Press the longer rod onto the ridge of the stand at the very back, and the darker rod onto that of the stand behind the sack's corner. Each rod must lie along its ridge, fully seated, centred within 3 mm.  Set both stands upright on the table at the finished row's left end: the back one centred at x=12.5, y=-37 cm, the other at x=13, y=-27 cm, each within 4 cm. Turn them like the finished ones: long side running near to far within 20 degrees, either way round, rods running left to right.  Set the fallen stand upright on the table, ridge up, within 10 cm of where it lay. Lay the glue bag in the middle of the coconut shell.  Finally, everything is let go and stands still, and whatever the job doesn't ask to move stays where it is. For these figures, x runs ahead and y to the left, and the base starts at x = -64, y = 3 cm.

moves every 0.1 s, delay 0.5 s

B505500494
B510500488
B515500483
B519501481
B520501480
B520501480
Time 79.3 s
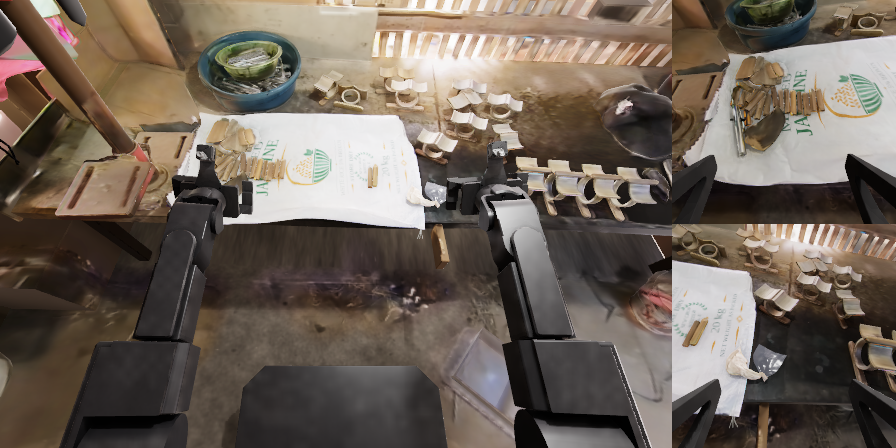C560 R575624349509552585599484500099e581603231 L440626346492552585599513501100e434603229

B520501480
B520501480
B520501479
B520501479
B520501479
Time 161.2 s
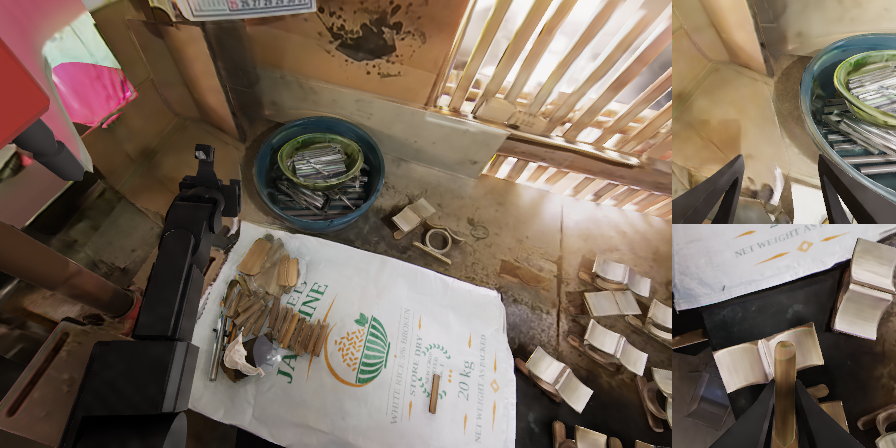C560 R620647228473595518553500585014e646528197 L442630352493552585599513501057e436607233

R518506496500497498490
R518508496500497497490
R515507498500497498490
R513506497500498499490
R514506498500497498490
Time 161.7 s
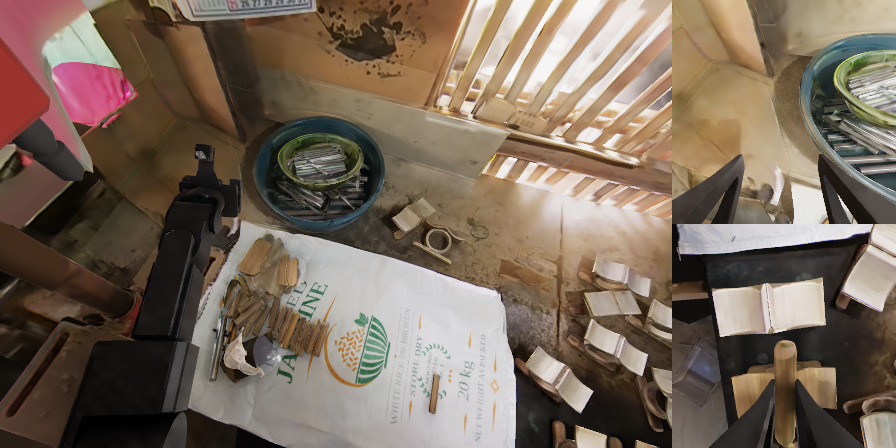C560 R630647223471595512537499593014e648525202 L442630352493552585599513501057e436607233

R514506499501497498490
R513506500501497498490
R511504501
R508503502
R506502503
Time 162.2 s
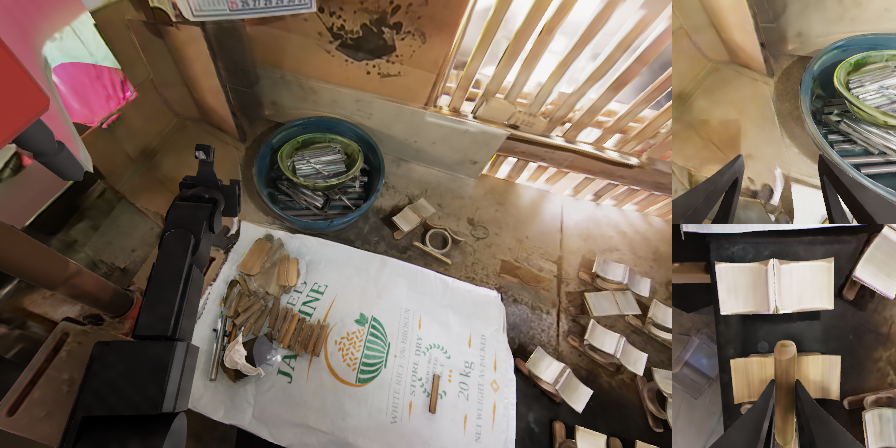C560 R635649221471595510532499595014e648527202 L442630352493552585599513501057e436607233

R506502503
R506501503
R506501503
R505501502
R504501502
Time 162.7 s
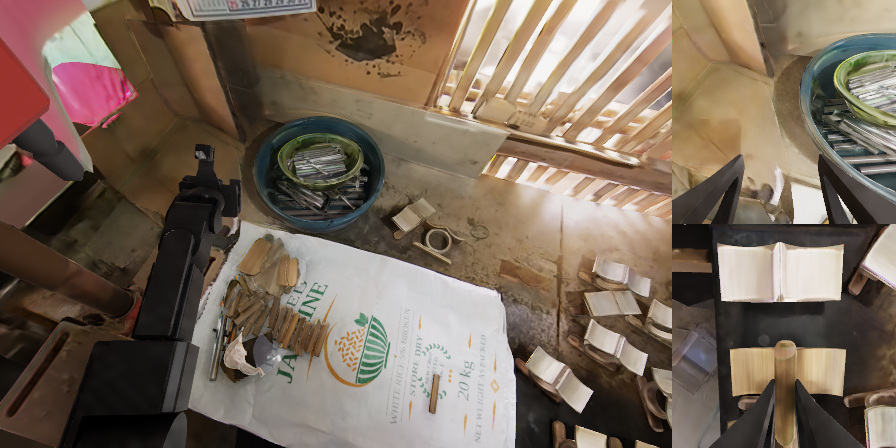C560 R637650220471595510529499596014e648528203 L442630352493552585599513501057e436607233

R502501501
hold
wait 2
R499503498
R497505497
R496505497
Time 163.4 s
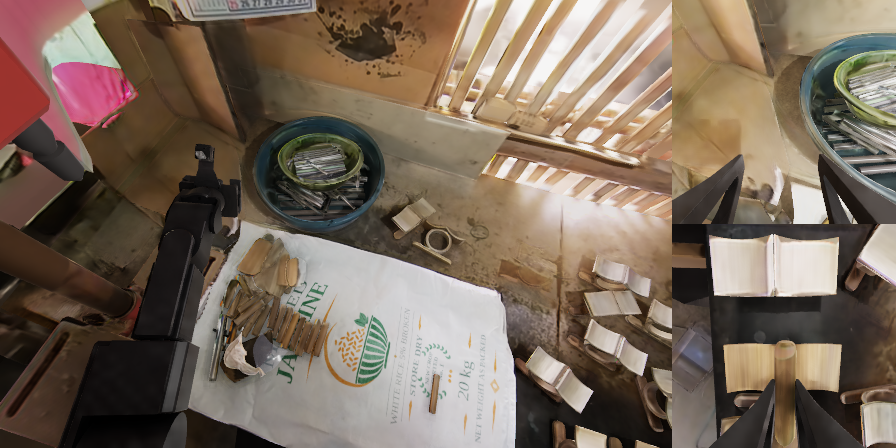C560 R638650221472595510529498596014e648528203 L442630352493552585599513501057e436607233

R496506496
R496508495
R497509495
R497509496
R498506497
R497503496
R497502496
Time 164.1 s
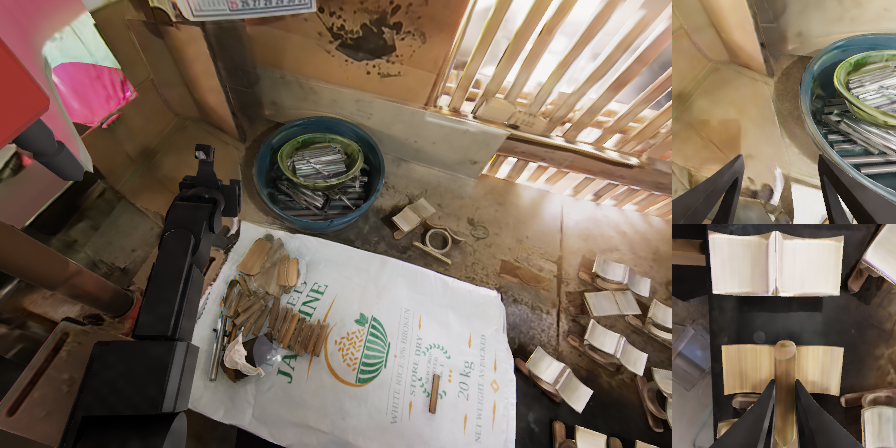C560 R638652221472596510527498596014e648530203 L442630352493552585599513501057e436607233

R497502496
R497502496
R496502496
R497501497
R498501498
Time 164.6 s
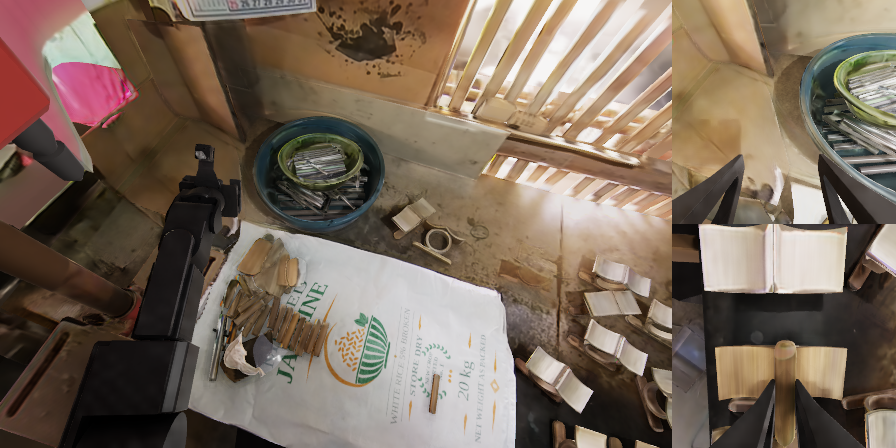C560 R638654221473596511527497596014e647532202 L442630352493552585599513501057e436607233

hold
hold
hold
hold
hold
R499501500
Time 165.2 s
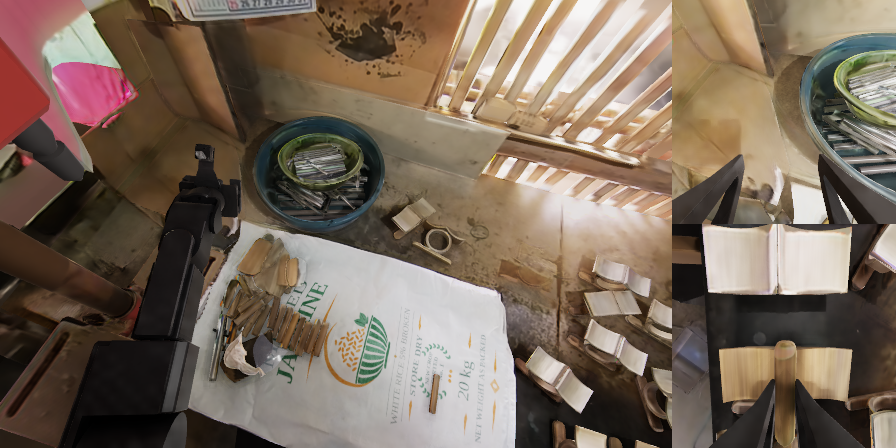C560 R638655220473596511528498596014e647532201 L442630352493552585599513501057e436607233

R500503500
R500504501
R502504501
R502505500
R502506500
R501507500
R502507500
R502507500
R502506500
R501506500
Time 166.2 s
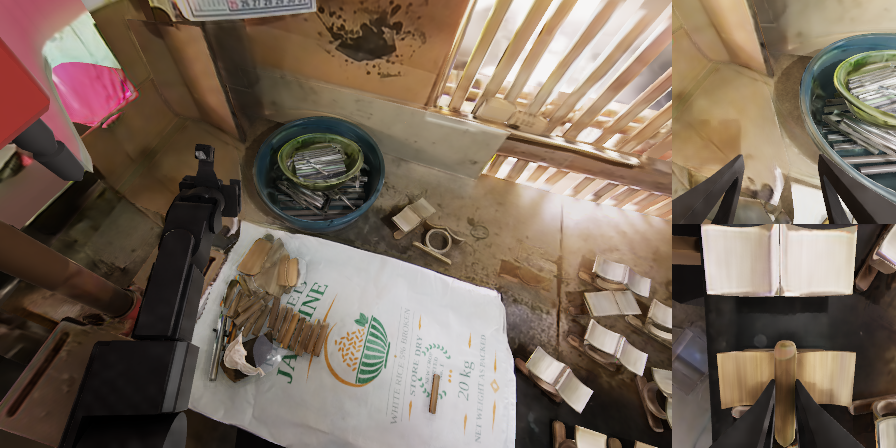C560 R637656220472595511528498596014e646534201 L442630352493552585599513501057e436607233

R500506500
R500505499
R499505499
R499505499
R499504499
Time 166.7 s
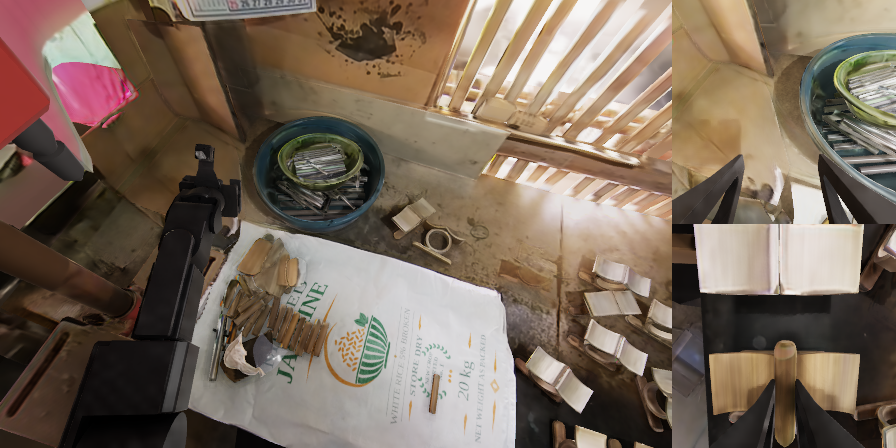C560 R637659220471595510528498596014e646537201 L442630352493552585599513501057e436607233

R499504499
R499504498
R499504499
R499504499
R499504499
R499504499
R499504499
R499504499
R499500499
R499496499
R499492498
R499489499
R499492500
R501494506
R502496509
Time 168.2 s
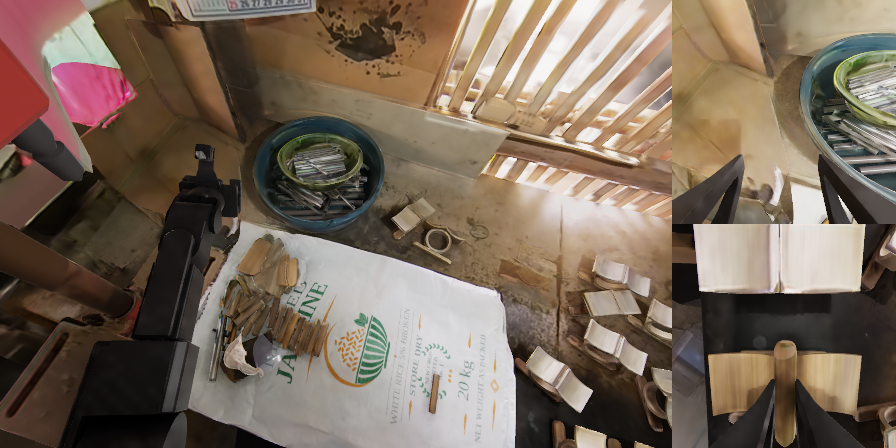C560 R637659220471595510528498596014e646537201 L442630352493552585599513501057e436607233

R502496508
R502496506
R502496507
R502498504
R500499502
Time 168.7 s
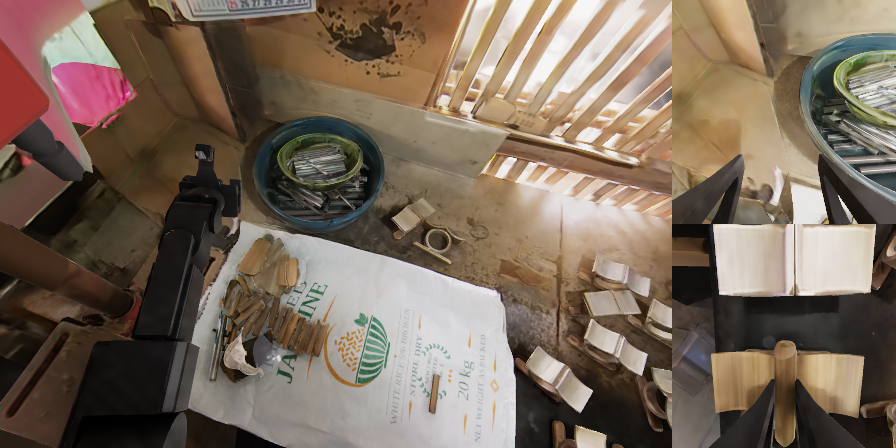C560 R636657217471595509529500596014e646535200 L442630352493552585599513501057e436607233

hold
hold
hold
hold
R501502500
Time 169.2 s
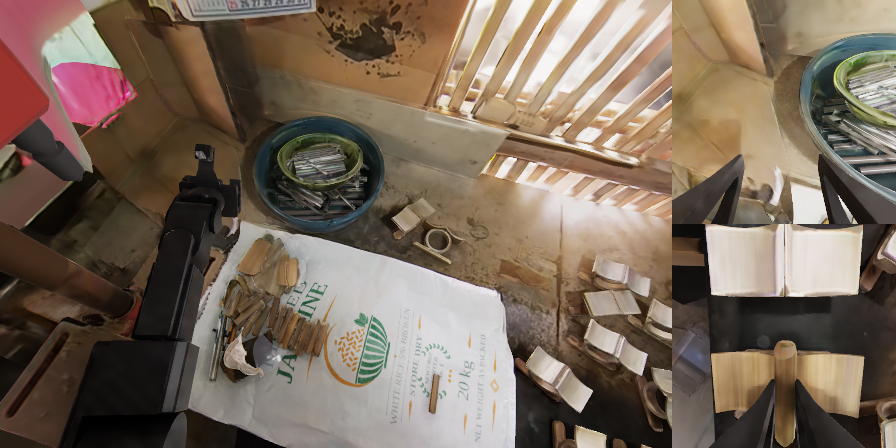C560 R637656219471595510528499596014e646534201 L442630352493552585599513501057e436607233

R501505500
R501507500
R502508500
R501509497
R500510493
R499509494499501500527
R500506495499501500527
R500505494499501500522
R500505494
R500505494
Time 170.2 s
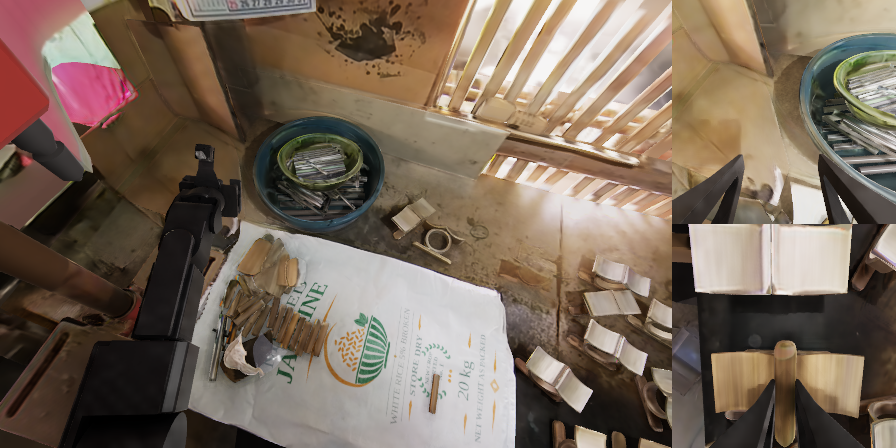C560 R638657221472595511528497596014e646535201 L442630352493552585599513501057e436607233

R500505494
R499504496
R500480498
R500456500
R499462498498497500500
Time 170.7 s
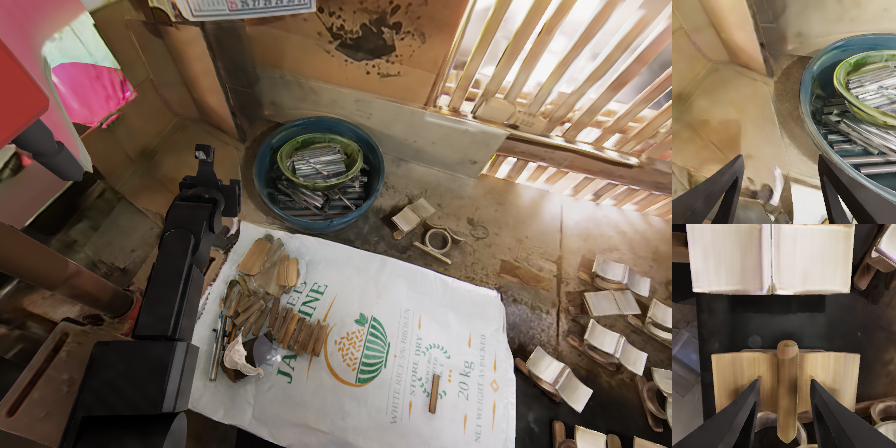C560 R638658221472595511528497596039e646535201 L442630352493552585599513501057e436607233

R496485508500496501500
R493498514503499501500
R496499509
R496498509
R496498508
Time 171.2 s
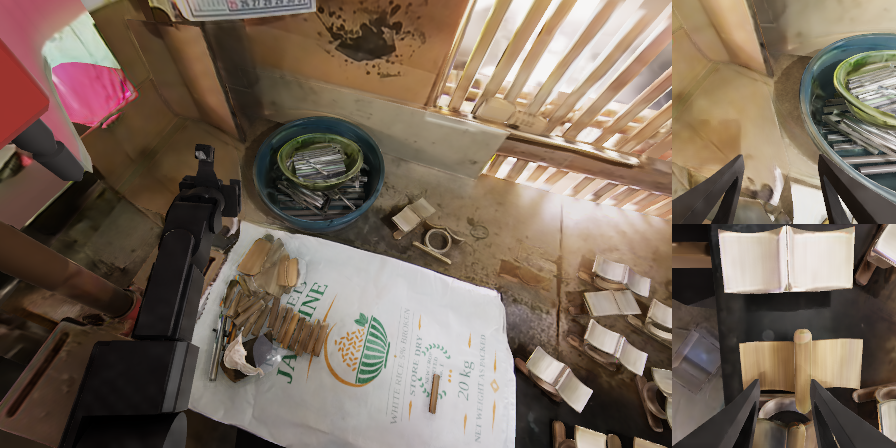C560 R638650216473596509531500595039e647529201 L442630352493552585599513501057e436607233

R498499506
R499500502
hold
hold
R486500507500508501500
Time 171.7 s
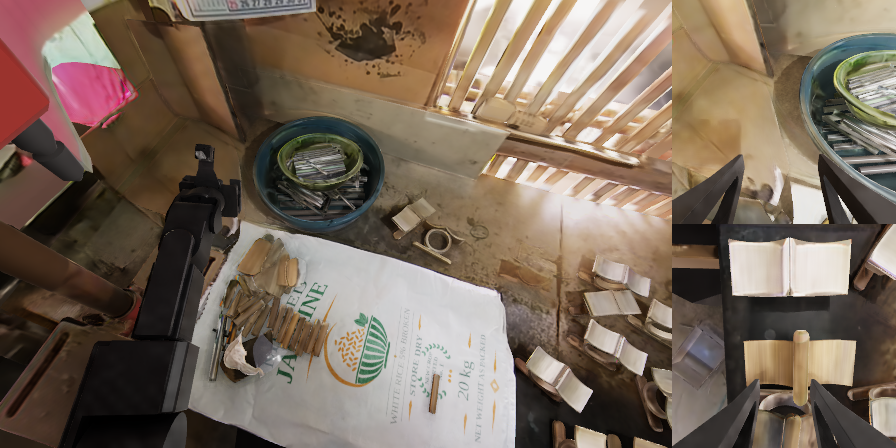C560 R637648218472596509529500596039e648525204 L442630352493552585599513501057e436607233

R473500513500516501500
R461499517502519502500
R459499517502520502500
R460499517501519502500
R461499519502519502500
R461499519502520502496e481523466
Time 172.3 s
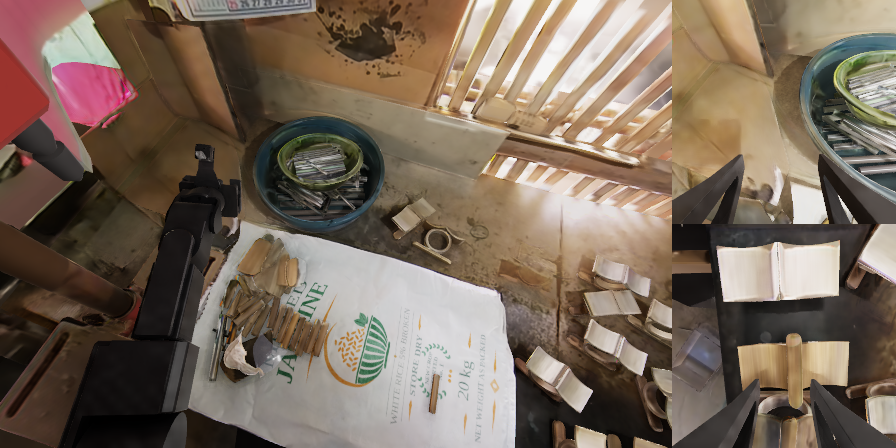C560 R635648220475596510536500593039e648526202 L442630352493552585599513501057e436607233

R461499518502520502500e478526465
R461499520503520502500
R461499519502520502500
R459499518502520503500
R456500515501519503500
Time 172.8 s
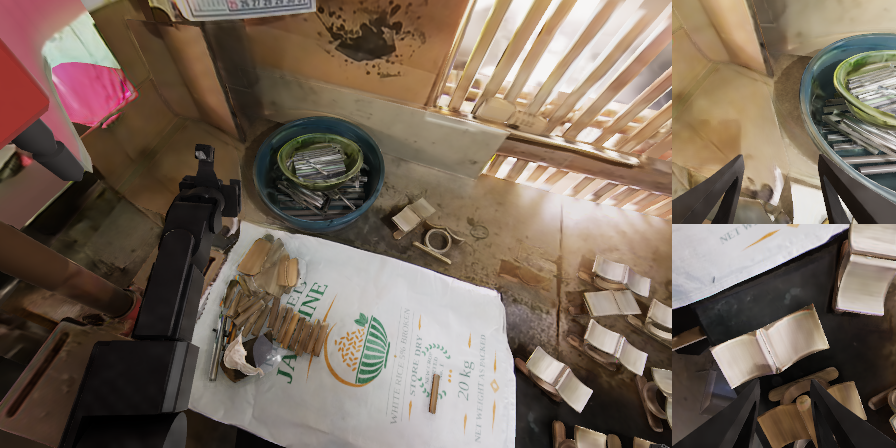C560 R618648227480596517566500575038e642532189 L442630352493552585599513501057e436607233

R456500513500519503500
R455500515501520504500
R455500516502520504494
R455500516501519503494
R457501516501519503500
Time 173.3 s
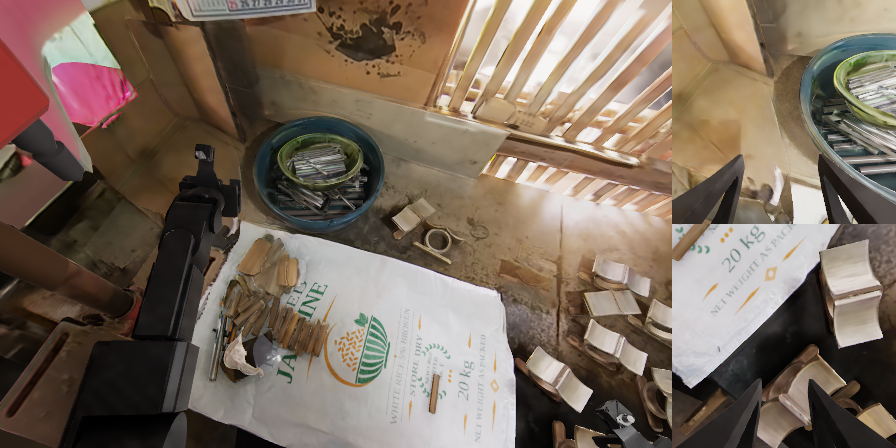C560 R603648236490596525589497546035e630546175 L442630352493552585599513501057e436607233

R458501517502519503500
R462504513501519503500
R463505512501519503500
R465508512500518502500
R463511513500518503500
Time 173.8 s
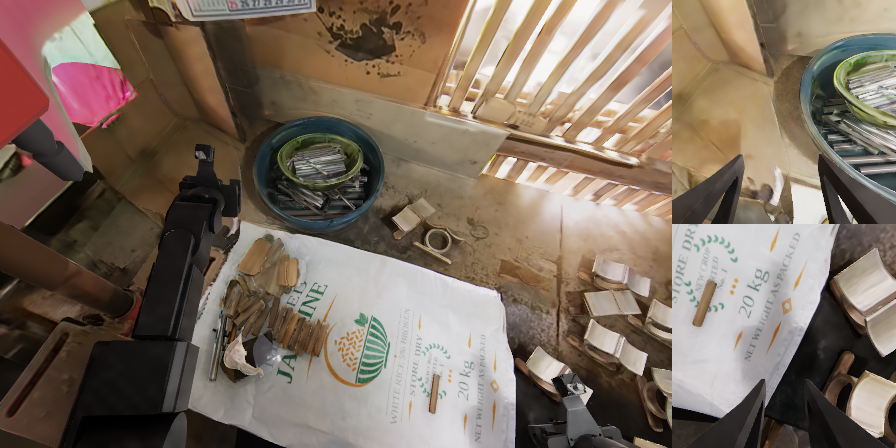C560 R586648242499596527599498511029e610564165 L442630352493552585599513501057e436607233

R465521512500510503500
R467531508499502503500
R473534503497499501500
R480526500497499501500
R481524500498499502500
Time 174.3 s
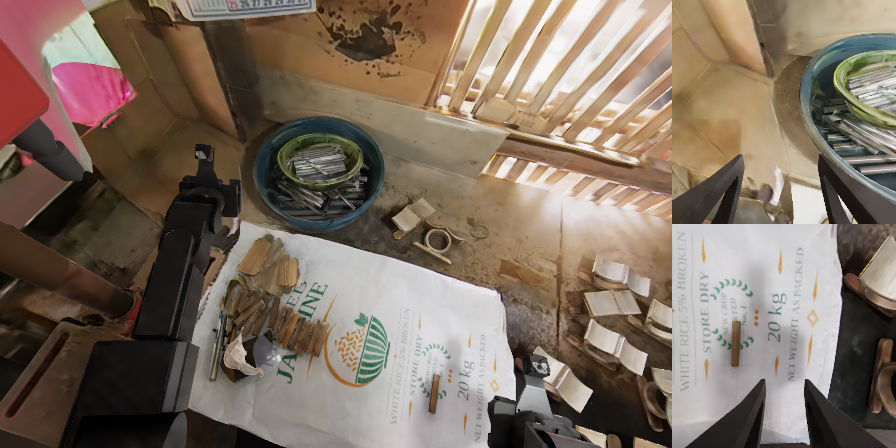C560 R572649249509596528597498476029e586581164 L442630352493552585599513501057e436607233

R486524499
R486525498497499501500
R486521498497499501500
R487518498
R488515498e503506508
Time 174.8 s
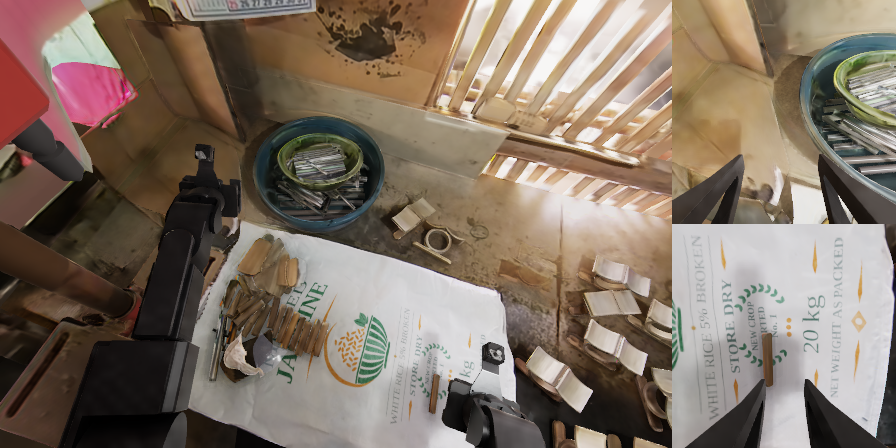C560 R562659253509596528595500470029e573589169 L442630352493552585599513501057e436607233

R489513498e505505508
R490512498
R495512498
R494513497
R494511497
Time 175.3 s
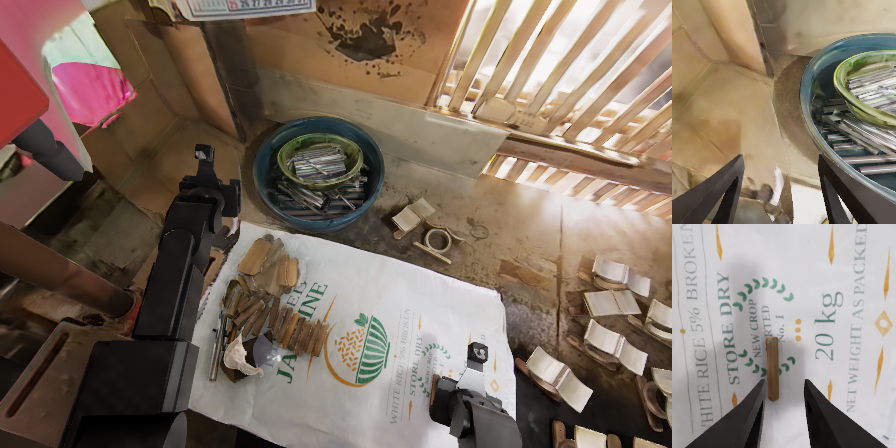C560 R559666254509596527595499470029e571592172 L442630352493552585599513501057e436607233

R494508497
R493505497e505502503
R494504498e505502503
R495504498
R498504498
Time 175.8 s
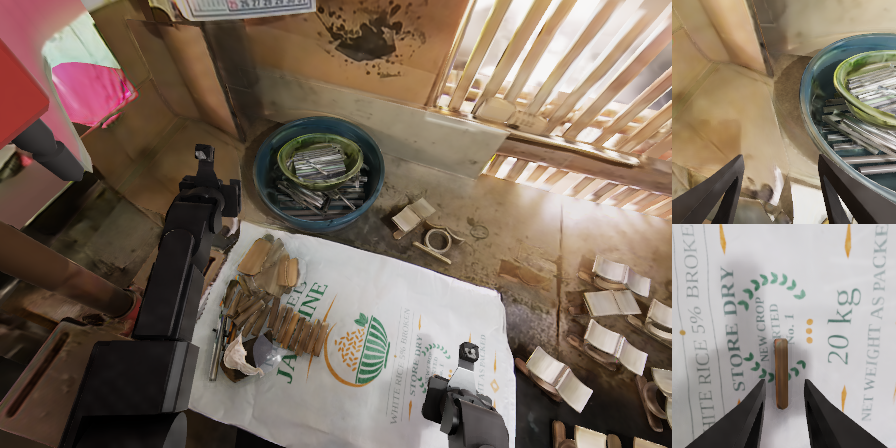C560 R557670255509596527595499470029e572594174 L442630352493552585599513501057e436607233

R498504498
R498502499
hold
hold
hold
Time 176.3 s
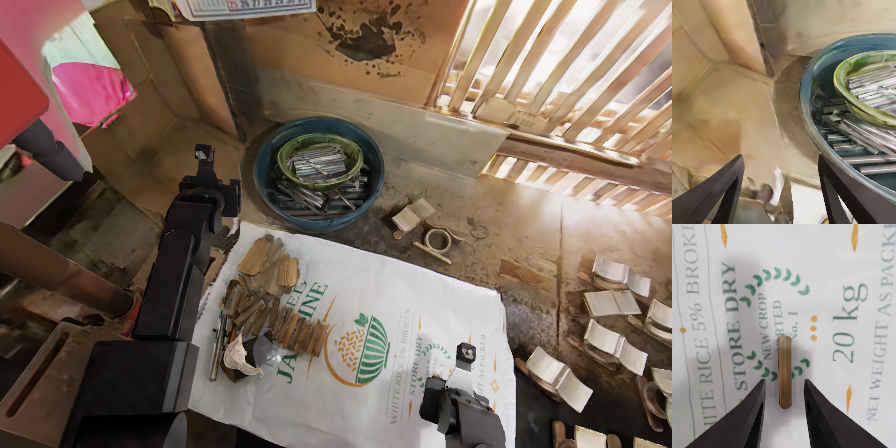C560 R556671254508596526595500470029e572594175 L442630352493552585599513501057e436607233

hold
R502505500500500500495
R504509500500500500495
R506512499
R506512499
R505511499
R504511500
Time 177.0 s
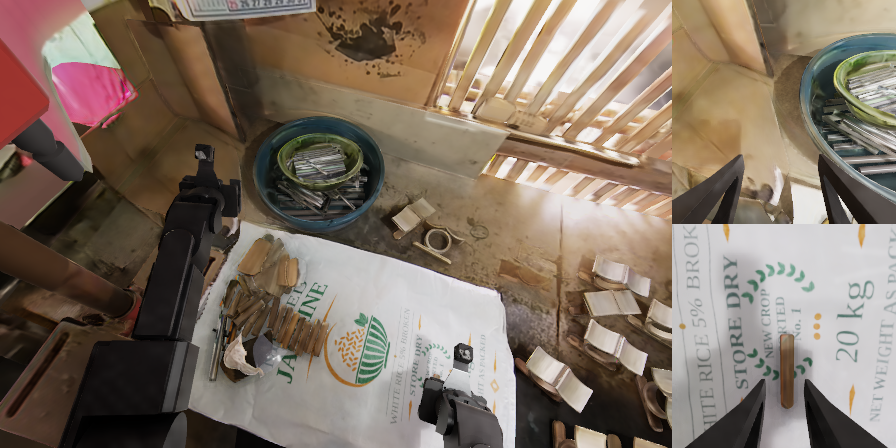C560 R555671254508596526596500471029e573594175 L442630352493552585599513501057e436607233

R505510500
R505509499
R505507499
R505506500e505502503
R505504500e505501503
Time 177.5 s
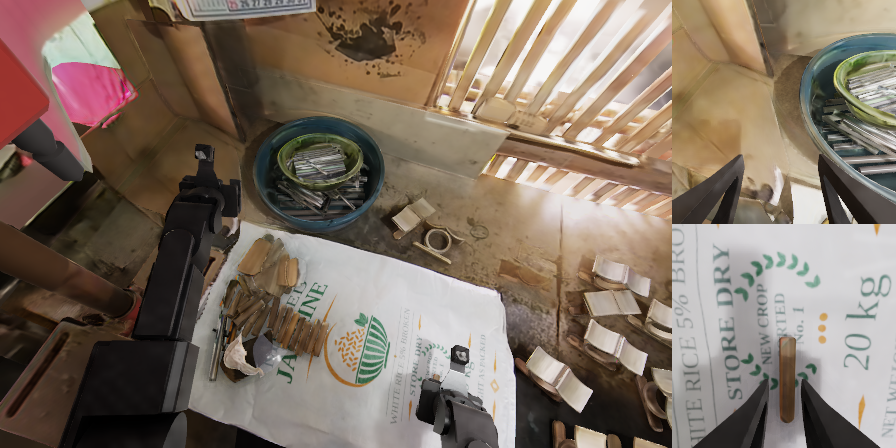C560 R555676254507596526596500472025e573595177 L442630352493552585599513501057e436607233

R505504501
R506504501500500499475
R506504501500500499475
R507504499499501499489
R508504499499501498490
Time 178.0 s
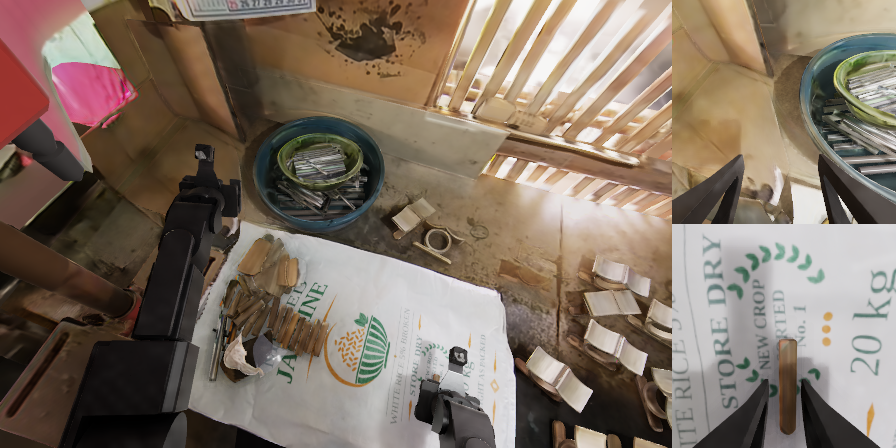C560 R555679254507596526596501471025e574596178 L442630352493552585599513501057e436607233

R508504499499501498490
R508492499
R507481498
R506470501
R502465501
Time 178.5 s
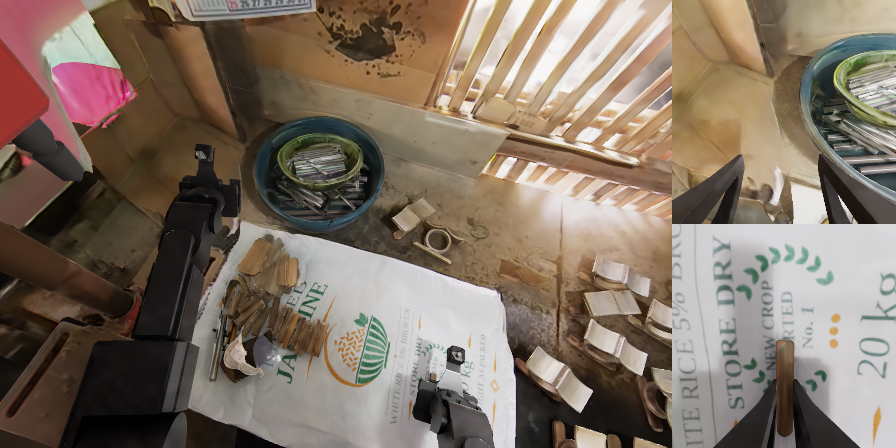C560 R554679254506596527596502472012e574596178 L442630352493552585599513501057e436607233

R501478498
R500489499
R500496498
R500497498
R500497498
R500497497
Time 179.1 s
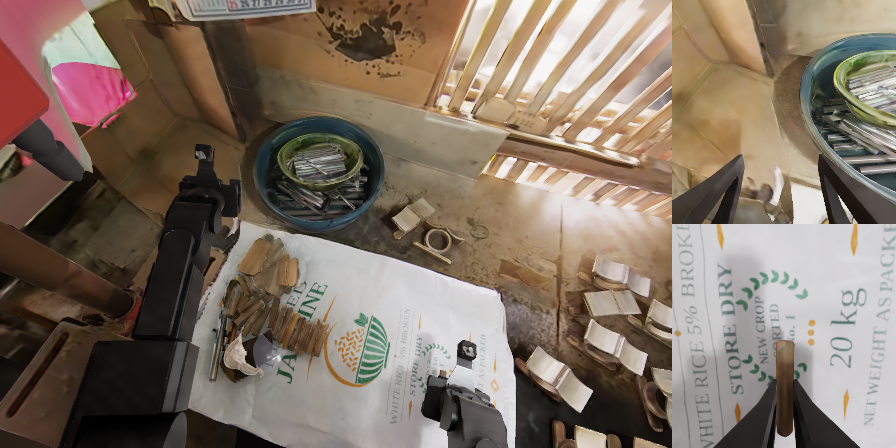C560 R557670255508596526596500471012e576595177 L442630352493552585599513501057e436607233

R500498497
R500499497
hold
hold
hold
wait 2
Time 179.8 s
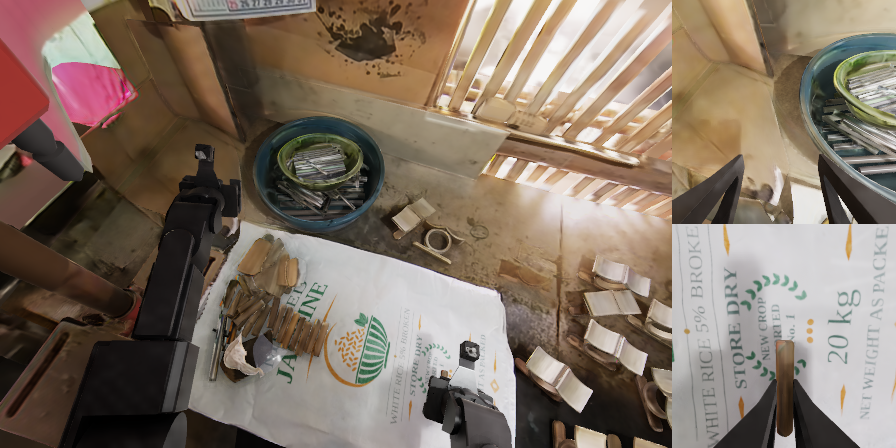C560 R557668255508596527596500471011e576593175 L442630352493552585599513501057e436607233

hold
R505489497500492500490
R511478494501484500490
R519471493502481499490
R518471494501482499490
R513472496501482500490
R514473495502481500490
R519477492501481500490
R521480490501482500490
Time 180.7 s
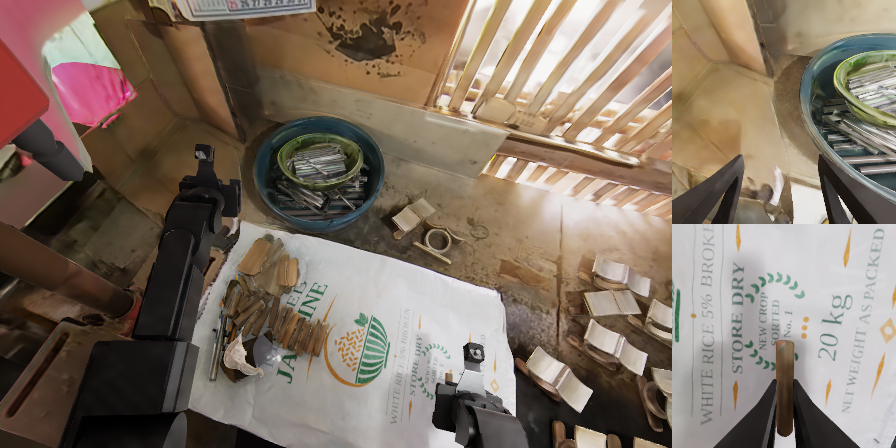C560 R560663253505596527599500485011e584590174 L442630352493552585599513501057e436607233

R525484491501482499490
R527486490501482498490
R532490491501482497490
R532493489501483498490
R535497488501482498490
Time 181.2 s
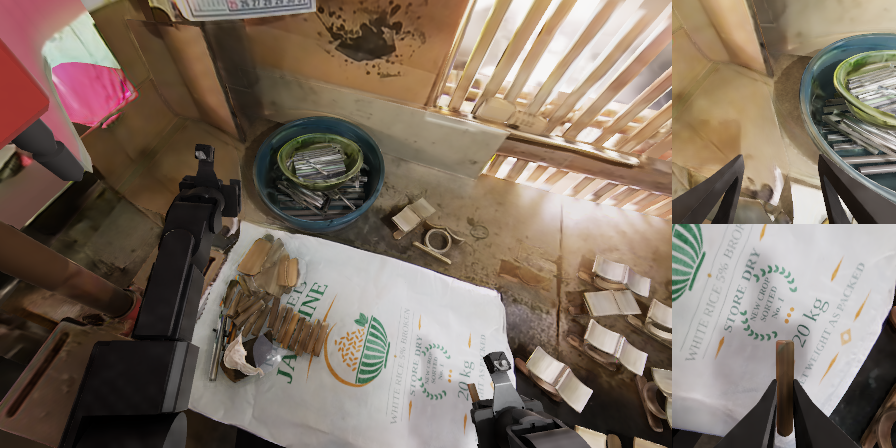C560 R567651248495596527598500519011e607577173 L442630352493552585599513501057e436607233

R537501485499482498490
R541505483499483496490
R542505484499484496490
R542505482499483496490
R543505484500482496490
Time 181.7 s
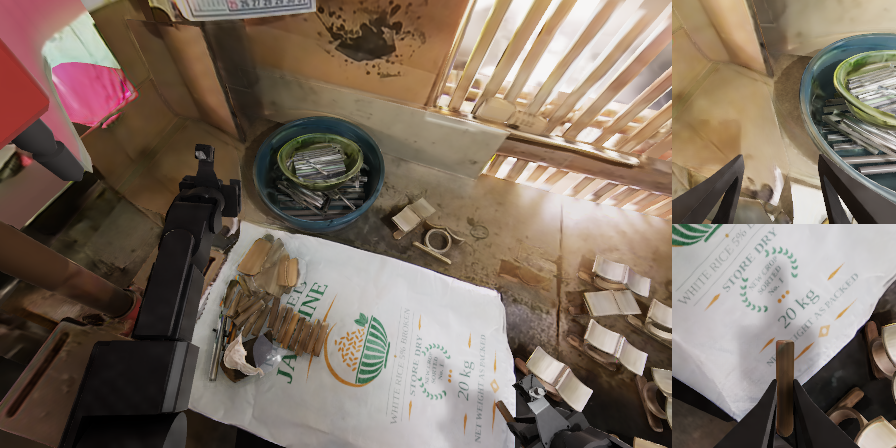C560 R577645242485595527586499551011e628559180 L442630352493552585599513501057e436607233

R543505484499482496490
R542504485499483495490
R531504492500491496490e507486511
R526504493500493497490
R524503495501491498490
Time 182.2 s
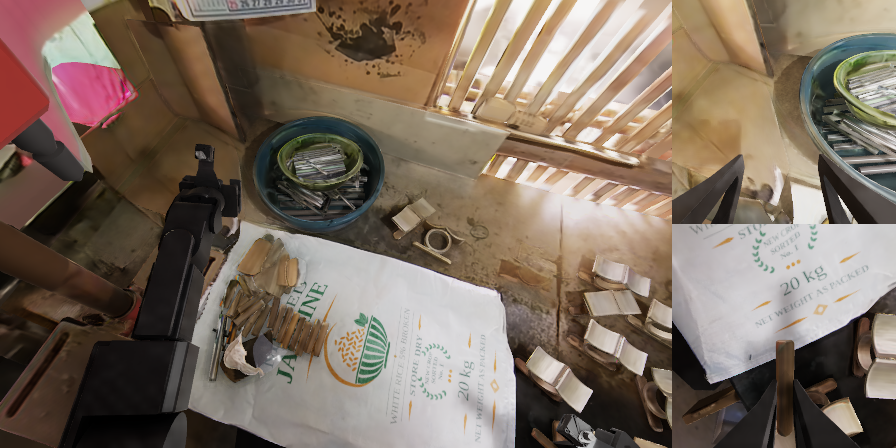C560 R591645234477595522565498576011e641541191 L442630352493552585599513501057e436607233

R527503491499490497490
R524503497500493496490
R519505499500496497490
R516507499500497498490
R517508499500497498490
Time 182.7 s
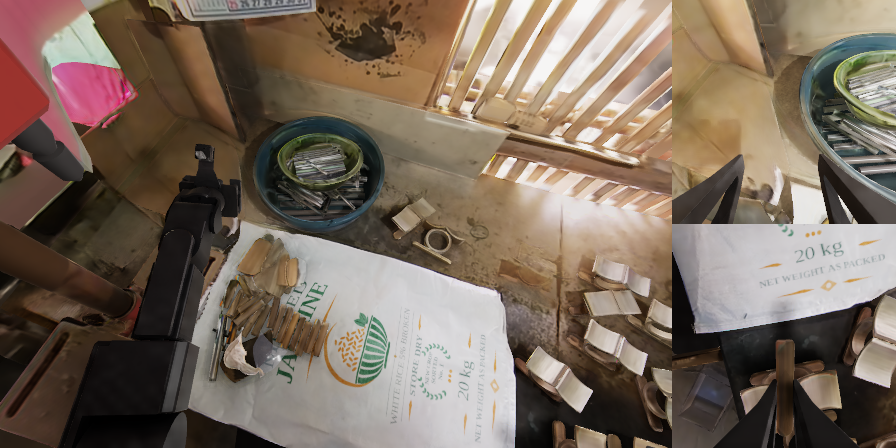C560 R603645228473595517545497589011e646532199 L442630352493552585599513501057e436607233

R516508501501497498490
R513508501500497498490
R513507502500497498490
R513507503501497498490
R511506503
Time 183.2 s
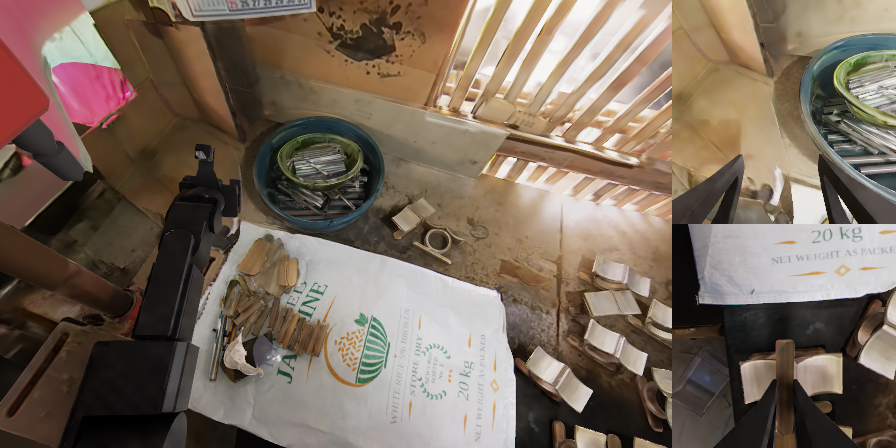C560 R609646225473595513534496594011e648529203 L442630352493552585599513501057e436607233

R508504504
R506503505
R506503505
R506503505
R506503505
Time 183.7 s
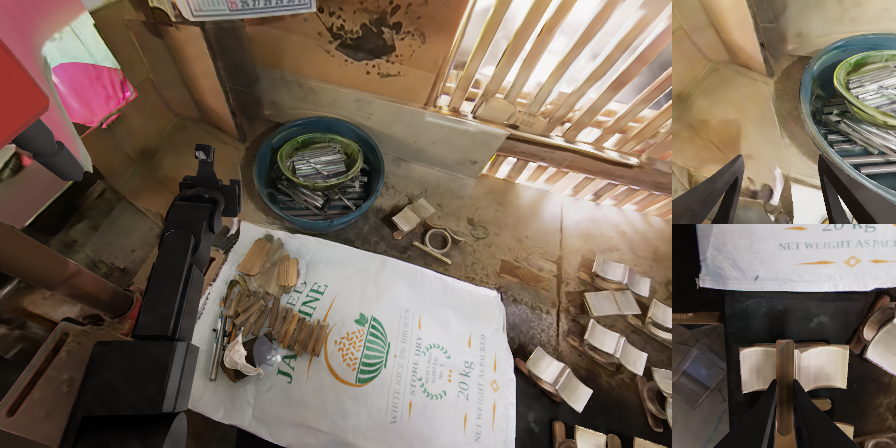C560 R612649223473596512529496596011e648530204 L442630352493552585599513501057e436607233

R504502503
R502501502
hold
hold
hold
hold
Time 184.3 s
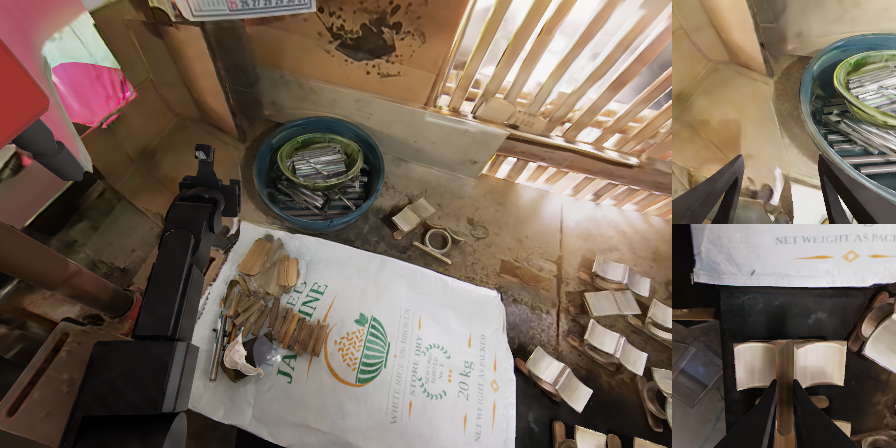C560 R613649224474596512529496596011e648530204 L442630352493552585599513501057e436607233

hold
R500504501500499500490
R500506502500498500490
R500506502
R498506498
R498507496
R498508497
R499508498
R498505498
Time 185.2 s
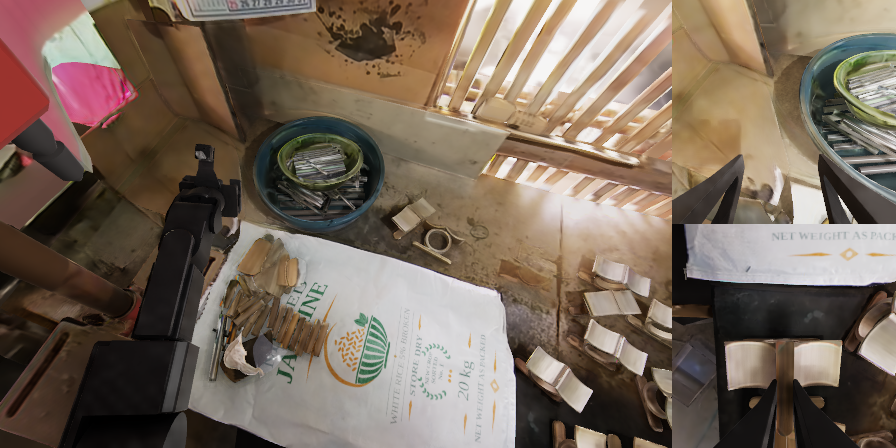C560 R614651226474596512527495596011e648531205 L442630352493552585599513501057e436607233

R498502497
R498501497
R498501497
R498501497
R498501497
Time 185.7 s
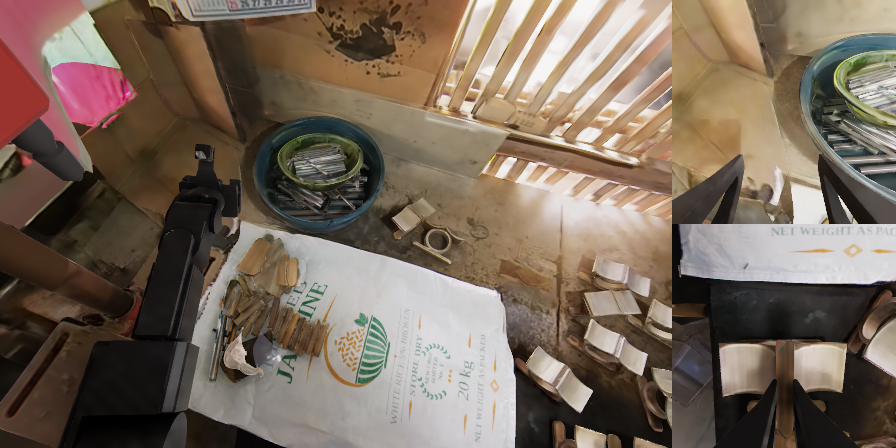C560 R614653226474596512527495596011e647534203 L442630352493552585599513501057e436607233

R498501497
R499501497
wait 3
R500502499
R500503499
R500504500
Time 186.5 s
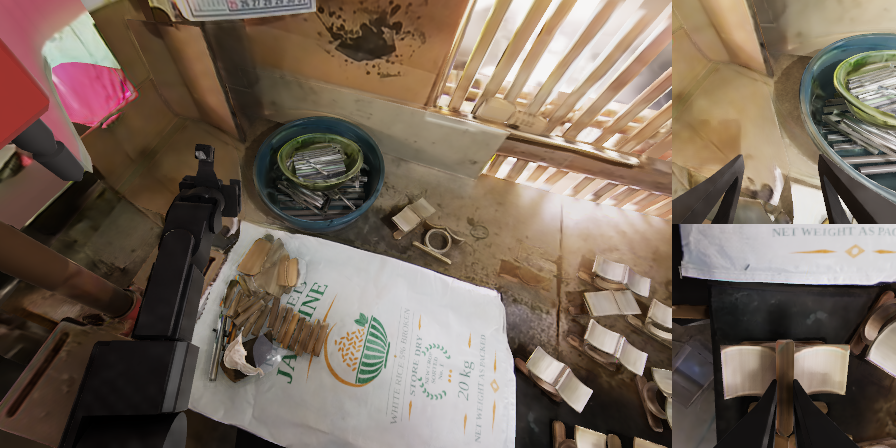C560 R614654225474596512527495596011e647535203 L442630352493552585599513501057e436607233

R500504503
R500504503
R500505502
R500506502
R500507502
R501506502
R501506502
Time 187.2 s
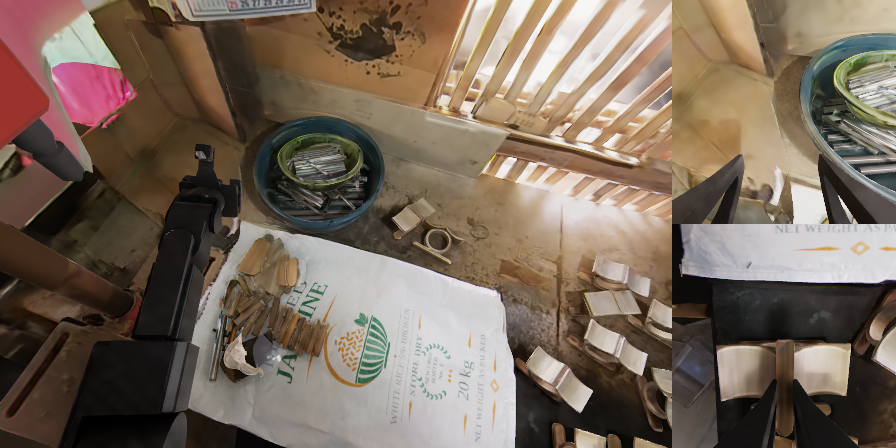C560 R614655224474596511527496596011e646536202 L442630352493552585599513501057e436607233

R501506503
R501506503
R500506503
R500506501
R500505501
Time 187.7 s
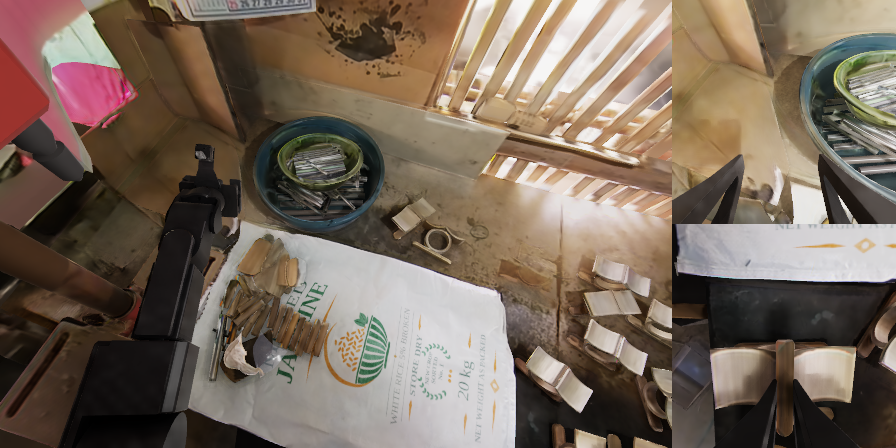C560 R614657224474596511527496596011e646538201 L442630352493552585599513501057e436607233

R500505500
R500505501
R500505500
R500505500
R500505500
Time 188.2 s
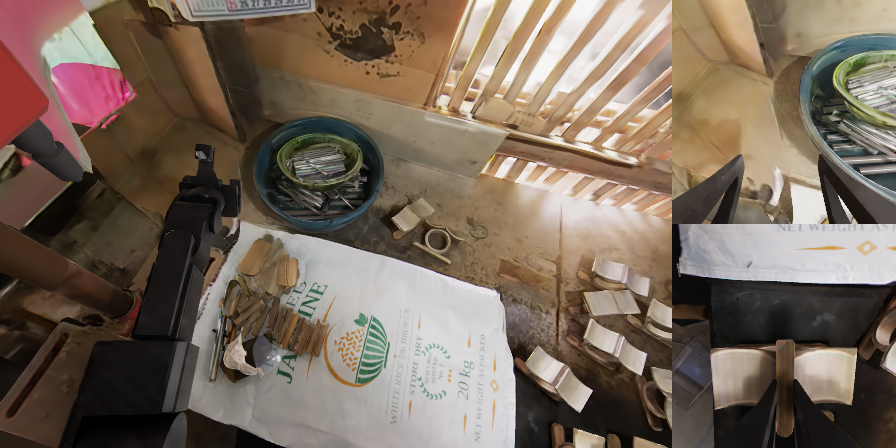C560 R613658224473596511526497597011e646538202 L442630352493552585599513501057e436607233

R500505501
R500505500
R500505500
R500505500
R500501500
R500496501
R500492500
R500488502
R499490502
R500493508
R499496509
R500496508
R499496508
R499496508
R500498505
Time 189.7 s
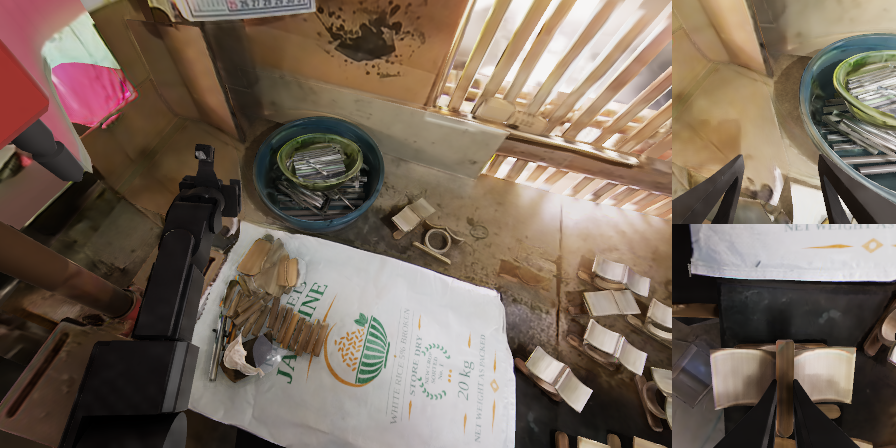C560 R613656222473596510527498596011e646537202 L442630352493552585599513501057e436607233

R500499502
hold
hold
hold
hold
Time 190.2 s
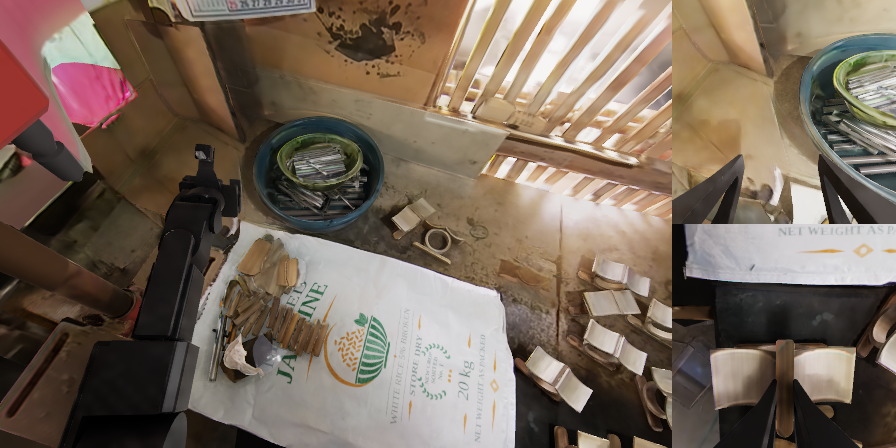C560 R613655224473596511527496596011e646536202 L442630352493552585599513501057e436607233

hold
R500503500
R500505500
R500507500
R501508500
R502510500
R501511496
R500509496500500500530
R500507496500500500530
R501506496499501500524
